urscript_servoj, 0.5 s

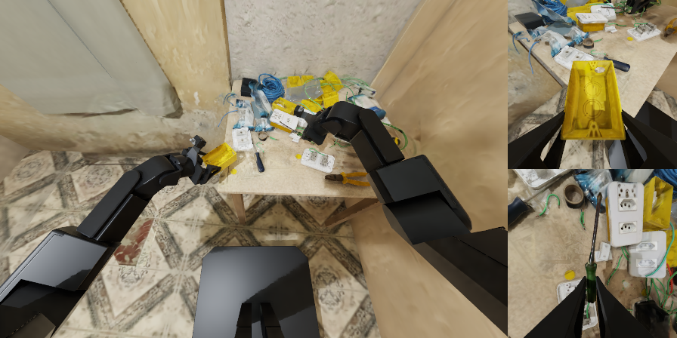R joints -33 23 24 -76 -24 44 68, 637 -182 88, 38 24 -89, 84 -50 22, 14. L joints 7 -33 -21 99 34 -26 -41, 516 158 83, 53 -58 -62, -74 -67 -1, 63. Torso joints 60. Base. Camera 218 22 552, 50 -1 -86, 0 -100 1
servoj([-0.5844, 0.4017, 0.4214, -1.3194, -0.4170, 0.7685, 1.1816]) # right
rq_move(218) # right
servoj([0.1153, -0.5771, -0.3602, 1.7283, 0.5872, -0.4516, -0.7093]) # left
rq_move(94) # left
set_torso([0.060])
set_base([0.000, 0.000, 0.0000])

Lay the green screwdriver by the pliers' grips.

servoj([-0.3086, 0.3460, 0.1622, -1.5777, -0.2783, 0.2904, 1.1273]) # right
rq_move(255) # right
servoj([0.1603, -0.4831, -0.4248, 1.7192, 0.5549, -0.4487, -0.7584]) # left
rq_move(198) # left
